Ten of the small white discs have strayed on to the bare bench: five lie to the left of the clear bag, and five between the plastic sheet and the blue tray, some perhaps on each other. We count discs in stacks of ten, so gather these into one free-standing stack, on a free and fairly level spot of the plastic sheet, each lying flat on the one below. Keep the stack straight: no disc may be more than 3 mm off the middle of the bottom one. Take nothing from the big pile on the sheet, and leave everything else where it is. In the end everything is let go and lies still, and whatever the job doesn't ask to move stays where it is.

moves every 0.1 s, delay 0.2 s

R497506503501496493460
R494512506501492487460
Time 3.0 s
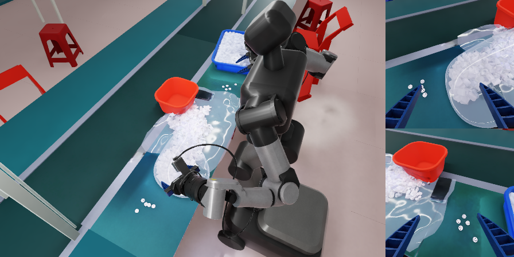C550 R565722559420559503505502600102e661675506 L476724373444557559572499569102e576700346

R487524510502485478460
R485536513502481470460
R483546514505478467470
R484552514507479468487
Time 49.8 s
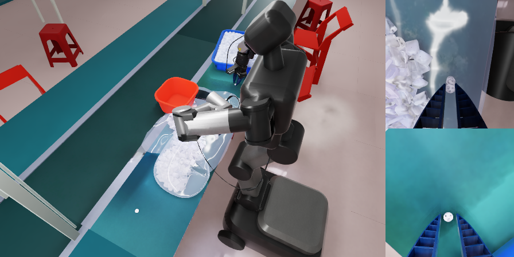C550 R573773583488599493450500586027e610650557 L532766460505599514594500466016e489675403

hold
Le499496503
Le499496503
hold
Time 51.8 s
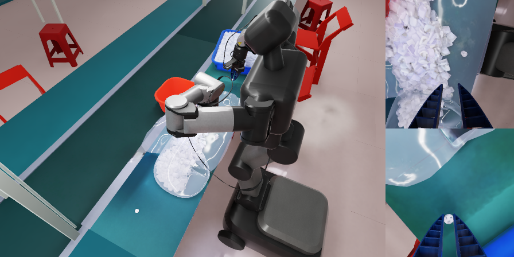C550 R563754569488599492444500583016e614636556 L516729453504599513598499480026e484648388

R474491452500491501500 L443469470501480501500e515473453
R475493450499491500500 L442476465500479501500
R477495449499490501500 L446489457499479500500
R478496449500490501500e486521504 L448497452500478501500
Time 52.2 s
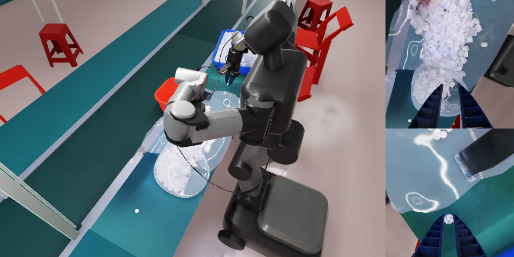C550 R553750550489599490436500577016e611637556 L494714442500599514600500506026e489636368

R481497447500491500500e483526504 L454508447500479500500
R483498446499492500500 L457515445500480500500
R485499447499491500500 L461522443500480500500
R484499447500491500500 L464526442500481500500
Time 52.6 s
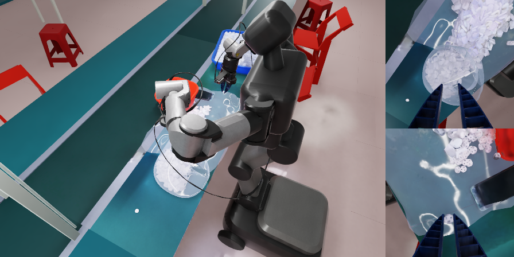C550 R545748530490599489428500569016e604645558 L474714422495599514594500534026e497634352

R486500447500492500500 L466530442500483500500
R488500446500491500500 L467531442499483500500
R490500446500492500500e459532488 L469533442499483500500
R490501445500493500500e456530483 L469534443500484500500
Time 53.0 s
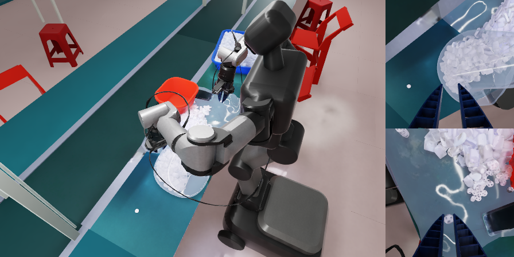C550 R540749509491599489422500562016e590656557 L458724400491599513582500557026e504635343

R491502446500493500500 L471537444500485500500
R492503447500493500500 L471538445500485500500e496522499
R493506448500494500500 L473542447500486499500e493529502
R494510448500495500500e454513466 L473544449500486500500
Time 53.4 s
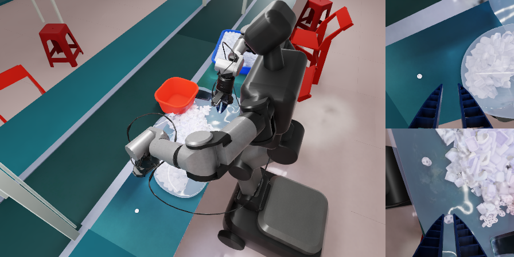C550 R536750487493599488417500556016e572668549 L445738378487599511568500573026e504640341

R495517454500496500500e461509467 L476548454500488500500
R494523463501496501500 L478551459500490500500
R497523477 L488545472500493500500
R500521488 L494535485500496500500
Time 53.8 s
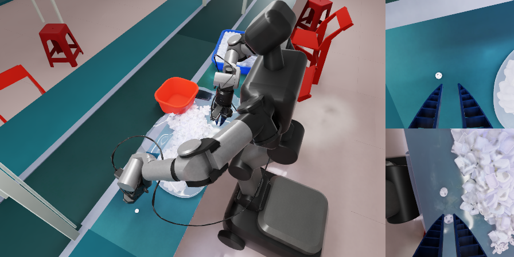C550 R534755467493599488414500552016e557675536 L434757358486598510554500584026e500653344

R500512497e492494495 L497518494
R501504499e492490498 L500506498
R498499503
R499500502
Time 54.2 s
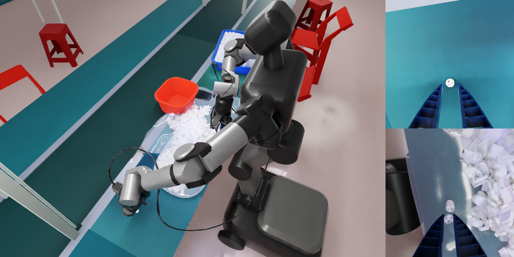C550 R534761462493599487414501551016e553678531 L432768353485599509550500586026e498665350

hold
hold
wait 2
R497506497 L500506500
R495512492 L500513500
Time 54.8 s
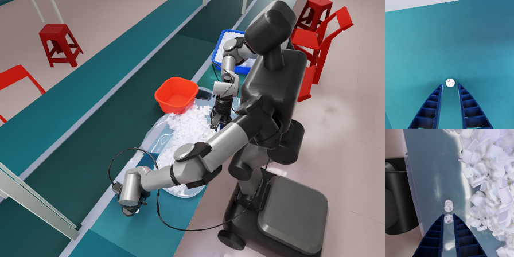C550 R533761462493599488414500550016e552677530 L432768352485598509550500587026e498665350

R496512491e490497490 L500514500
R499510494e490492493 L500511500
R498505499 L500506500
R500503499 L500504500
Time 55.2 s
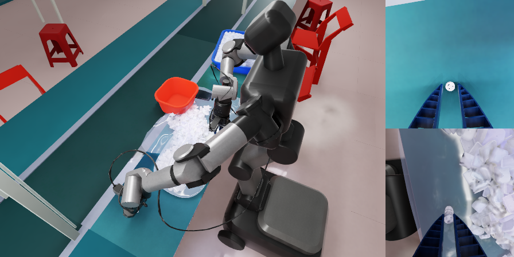C550 R532765460493599488414500551016e550677528 L432772352485599509550500586026e497668352

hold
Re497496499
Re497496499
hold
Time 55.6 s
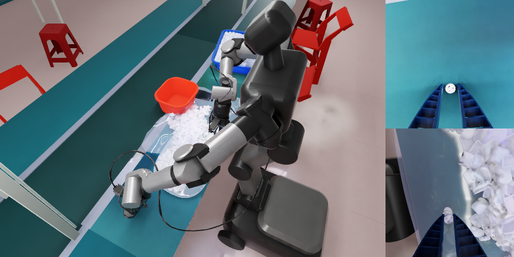C550 R532766460493599488414500551016e549676527 L432774352485598509550500587026e497670353

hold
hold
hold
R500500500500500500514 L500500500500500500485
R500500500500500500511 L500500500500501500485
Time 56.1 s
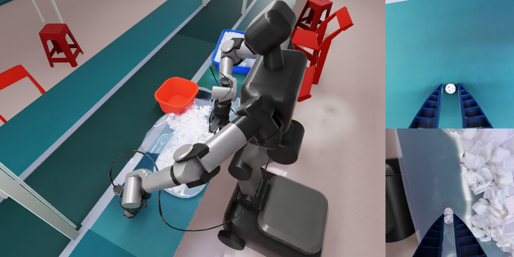C550 R532766460493599488414500550016e548675527 L432774352485598509550500587026e497670353

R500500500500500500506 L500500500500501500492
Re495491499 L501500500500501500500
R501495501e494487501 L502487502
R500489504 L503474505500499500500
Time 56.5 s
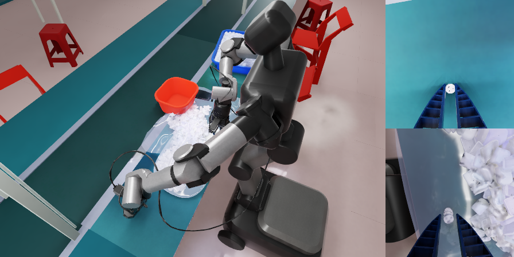C550 R532767460493599488414500550027e548674527 L432774352485598509551500586015e497669352

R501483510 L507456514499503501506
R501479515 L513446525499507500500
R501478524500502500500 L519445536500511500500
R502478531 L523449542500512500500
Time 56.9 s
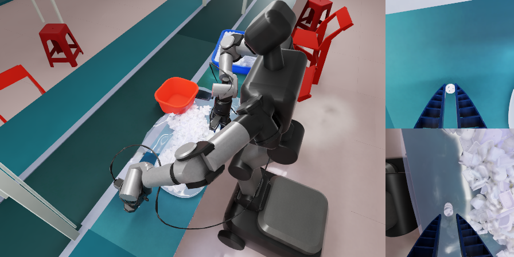C550 R532762462493599488413500550027e548669530 L435761357486599509551500586015e499657346

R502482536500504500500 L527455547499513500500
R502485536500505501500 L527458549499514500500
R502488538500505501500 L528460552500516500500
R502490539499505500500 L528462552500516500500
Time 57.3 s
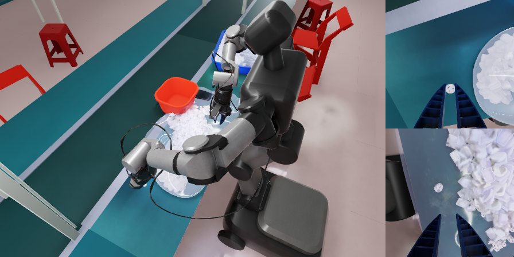C550 R533754475493599488415500553027e555661540 L445742374488599510564500577015e504642341

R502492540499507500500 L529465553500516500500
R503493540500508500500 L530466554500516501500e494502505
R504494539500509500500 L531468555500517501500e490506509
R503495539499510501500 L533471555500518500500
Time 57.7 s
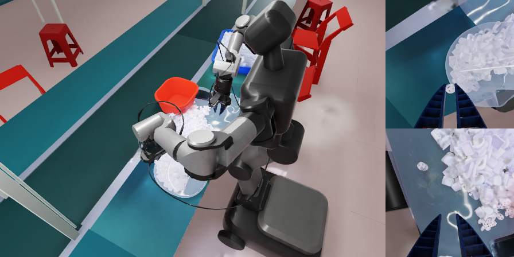C550 R534750491492599489419500559027e567653550 L457727395492599511579500561015e504638342

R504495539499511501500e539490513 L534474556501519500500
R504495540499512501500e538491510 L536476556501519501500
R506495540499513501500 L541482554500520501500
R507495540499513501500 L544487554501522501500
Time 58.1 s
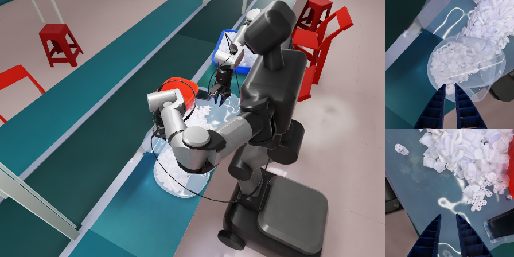C550 R535748506489599489427500569027e581648556 L471716417495599513592500540015e498640349

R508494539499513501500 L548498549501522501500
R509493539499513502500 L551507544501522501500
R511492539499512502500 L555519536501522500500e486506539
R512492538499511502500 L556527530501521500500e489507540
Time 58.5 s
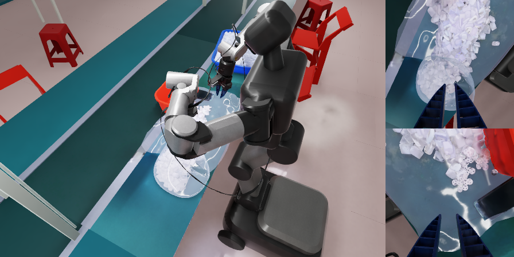C550 R538746522486598489440500580027e595642558 L489713439498599515599500512015e489644364

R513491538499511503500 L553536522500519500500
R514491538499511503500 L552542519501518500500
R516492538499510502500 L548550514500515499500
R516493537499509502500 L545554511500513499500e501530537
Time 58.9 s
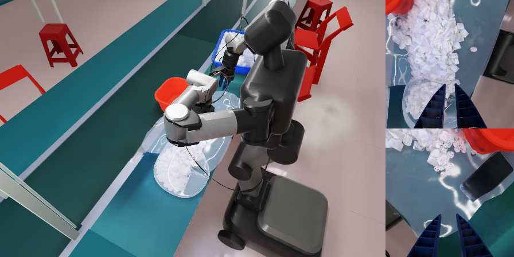C550 R543742537481598490452500588027e607635556 L511725451502599517599501484015e485650380

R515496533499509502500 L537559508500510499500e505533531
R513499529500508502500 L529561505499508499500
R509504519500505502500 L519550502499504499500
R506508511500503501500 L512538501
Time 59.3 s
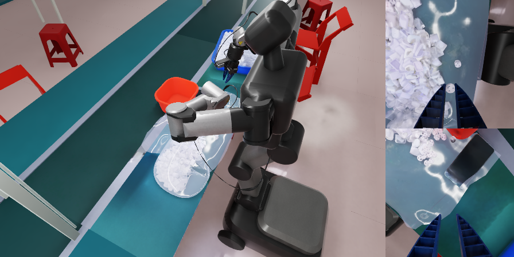C550 R549740551478597490462500592027e615630554 L527747457505598517595501468015e485663394

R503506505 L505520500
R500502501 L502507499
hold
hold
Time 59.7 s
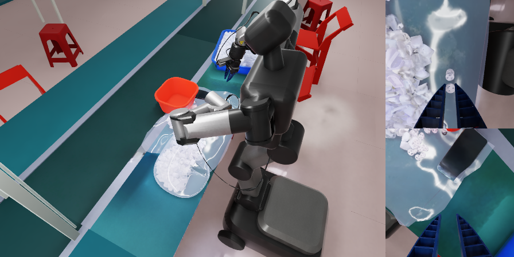C550 R551742555477597491465500594027e616630554 L531760457506598517594500466015e488673397

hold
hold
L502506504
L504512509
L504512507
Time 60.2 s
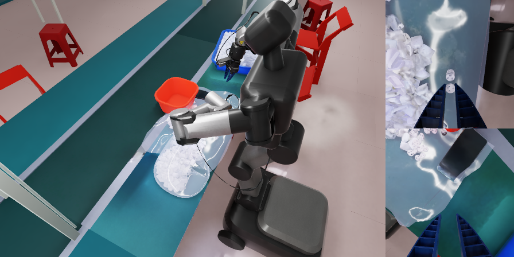C550 R551742555476597491465500594027e616630554 L531761458506598517594500466015e488673398

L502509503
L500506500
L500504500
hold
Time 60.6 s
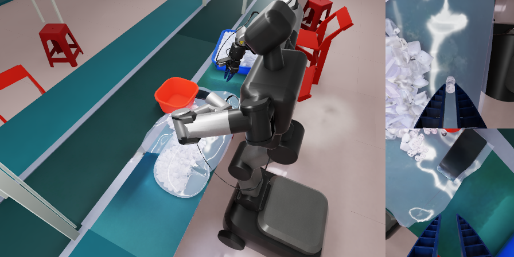C550 R551742555476597491465500594027e616630554 L532764460506598517594500466015e489676400

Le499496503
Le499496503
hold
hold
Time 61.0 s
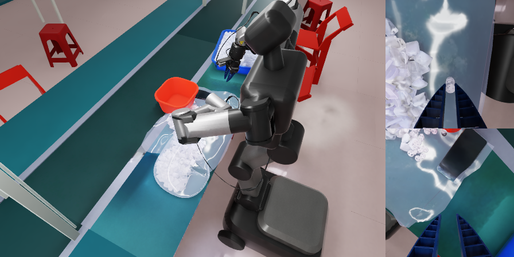C550 R551742555476597491465500594027e616630554 L532765460506598517594500466015e489675401

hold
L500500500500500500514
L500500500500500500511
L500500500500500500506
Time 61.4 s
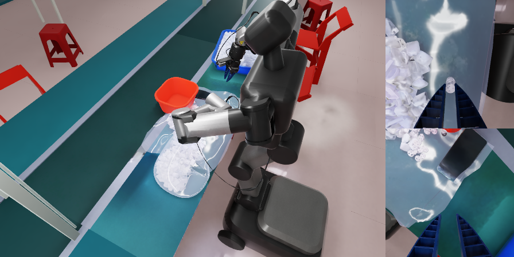C550 R551742555476597491465500594027e616630554 L532765460506598517594500466015e489675401

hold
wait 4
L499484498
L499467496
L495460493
